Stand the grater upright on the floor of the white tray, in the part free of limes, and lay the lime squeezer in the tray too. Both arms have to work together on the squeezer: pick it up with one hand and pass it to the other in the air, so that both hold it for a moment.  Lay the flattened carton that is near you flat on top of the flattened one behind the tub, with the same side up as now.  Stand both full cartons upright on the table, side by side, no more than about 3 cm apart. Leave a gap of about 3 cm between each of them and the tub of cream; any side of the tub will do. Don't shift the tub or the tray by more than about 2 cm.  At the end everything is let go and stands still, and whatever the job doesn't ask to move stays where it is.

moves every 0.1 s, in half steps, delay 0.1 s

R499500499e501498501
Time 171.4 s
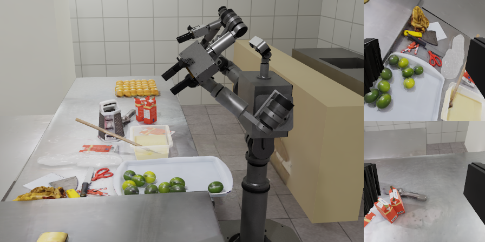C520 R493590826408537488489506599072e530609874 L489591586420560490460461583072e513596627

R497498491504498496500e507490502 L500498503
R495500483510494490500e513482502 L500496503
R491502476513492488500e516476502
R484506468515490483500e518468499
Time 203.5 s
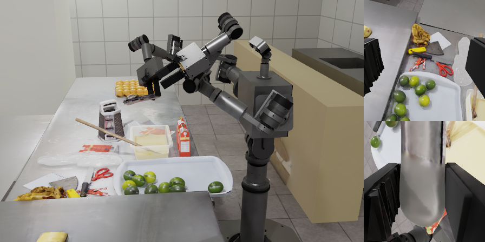C520 R470633685520576438433557548032e487605788 L480586587415550486480492598072e510604625

L451482530446530507500e487544493
L449486542442536505500e489546491
L448490555439538505500e490550490
L449498568439540505500e490552490
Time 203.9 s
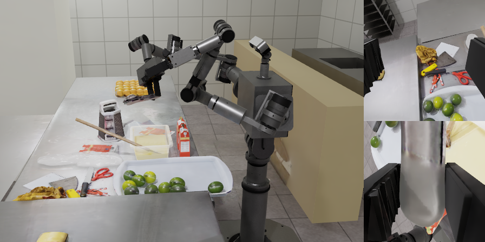C520 R470633685520576438433557548032e487605788 L469582596409540490505535593072e508613623

L453508581438544504500e492554488
L458518589439546503500e495552489
L463530598439548503500e497554489
L470542605442548503500e499554487
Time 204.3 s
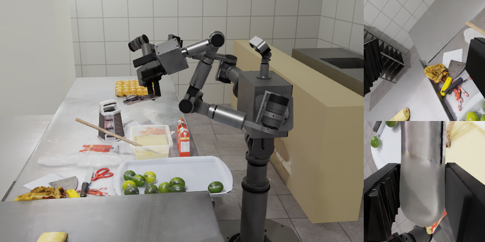C520 R470633685520576438433557548032e487605788 L458586619407535508534577554072e507625621

L480554610445550500500e500552489
L490564611448550497500e503550489
L500570605453548497500e503548489
L509576599458548499500e505548487
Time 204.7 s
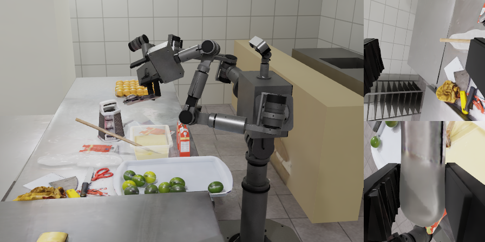C520 R470633685520576438433557548032e487605788 L456597640413542525546588511072e507634619

L516578592462546498500e506546489
L522576581466542496500e506538492
L525570570473538495500e506534492
L527562557479532495500e506530492
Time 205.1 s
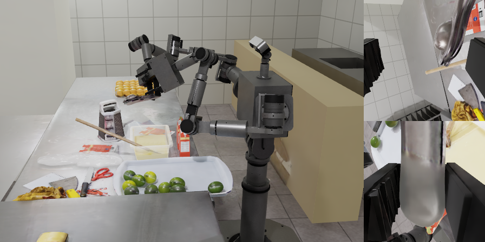C520 R470633685520576438433557548032e487605788 L461613659425552540545585474072e508642617

L524550543483526497500e506524495
L518538530487518498500e504518496
L511522517494510500500e503510497
L505508506e501504499
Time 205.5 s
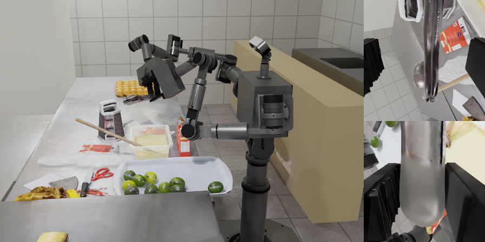C520 R470633685520576438433557548032e487605788 L464621666432557546541582460072e509646616

hold
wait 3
R514486492
R527470482
R526468484
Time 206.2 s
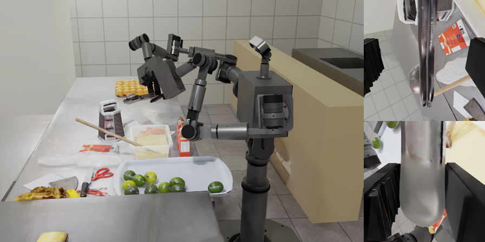C520 R473629683520576438434557548032e488603787 L465621666432557546541582460072e509647615

R523474484
R517482486
R513484490
R510490493
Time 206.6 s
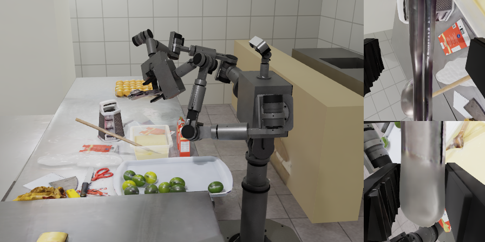C520 R477625681519576438433557548032e489601784 L465621666432557546541582460072e509647615

R507494496
R504496499
hold
hold
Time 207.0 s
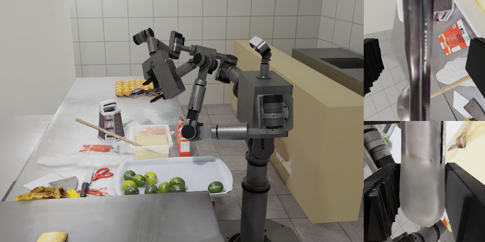C520 R477624681519576437434557548032e489600784 L465621666432557546541582460072e509647615

hold
L500500500500500500460
L500500500500500500460
L500500500500500500460
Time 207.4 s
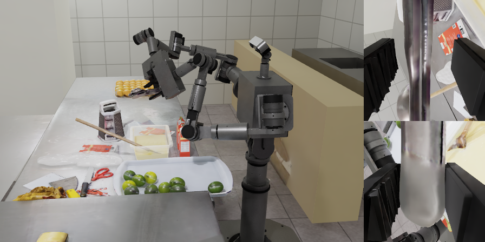C520 R477624681519576438434557548032e489600784 L465621666432557546541582460028e509647615

L500500500500500500464
L500502500499500499480
L500500500500500500481
L500498500500500500481
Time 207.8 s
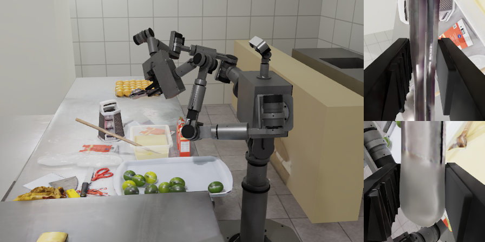C520 R478624680520576438434557549032e490600784 L465621666432557546541582459020e509646616

hold
hold
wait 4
R500500500499498501522
R497500500499500501522
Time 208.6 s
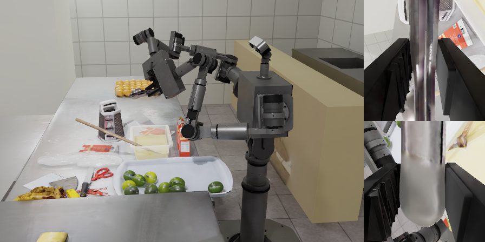C520 R478624680520575437432557547048e490600784 L465622666432558546541581459020e509646616

R500500500501502499512
hold
hold
hold
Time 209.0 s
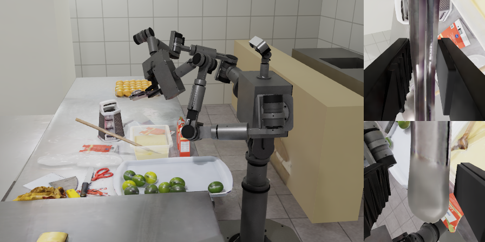C520 R478623680519575437433557547054e490599784 L465622666433558546542581459020e509647615

R494476520
R488450539
R485440542
R486442541
R491466522
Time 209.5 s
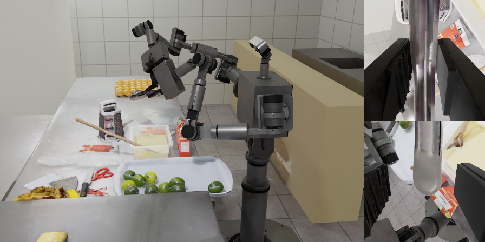C520 R475613689520576438433557548054e491595786 L465622666433558546542581459020e509647615

R497490503
hold
hold
hold
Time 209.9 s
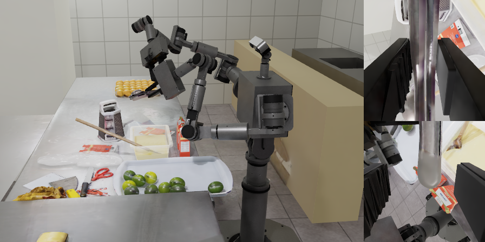C520 R475610689519575437433557547054e492593786 L465622666433558546541581459020e509647614

hold
L499504499499502501490e500504494
L495516494493508501490e499506479
L489534488484514498490e498506460
L485548476477518497490e497506442
L484562466473522495490e501508425
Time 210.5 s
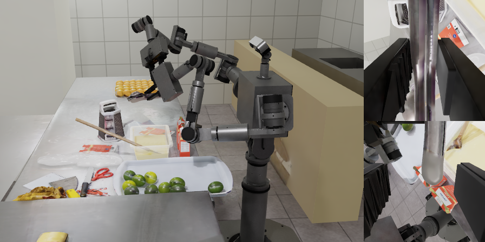C520 R475610689519575437433557547054e492593786 L463630663439564546535574443020e509648605

L487576460472526494490e505510412
L493586449472530491490e513510403
L502596441475532485490e520508396
L508598432481532482490e528504390
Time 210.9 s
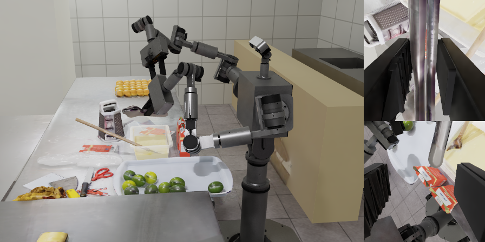C520 R475610689519575437433557547054e492593786 L462646655453576545525560424020e512649587

L516594427485530481490e536500392
L525586421491526479490e541494395
L529574426496524479490e547490404
L532564429501520480490e548486414
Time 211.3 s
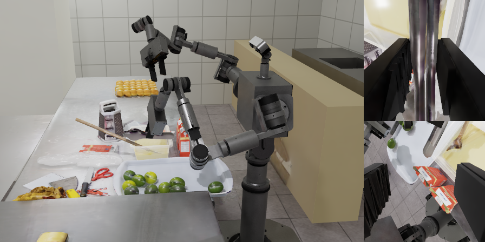C520 R475610689519575437433557547054e492593786 L467664640477585548515552416020e520648566

L530550433503514483490e549484424
L527536444506508486490e544484436
L521526452506506489490e540484449
L514518462504504493490e529488464
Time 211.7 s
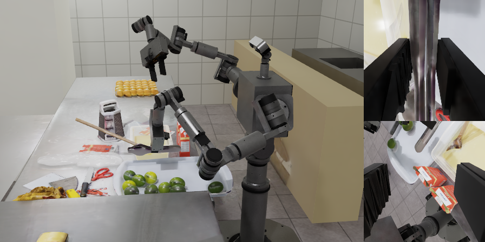C520 R475610689519575437433557547054e492593786 L473673628490584553512554417020e528645552

L509508480e518494481
L502504493e507498493
hold
hold
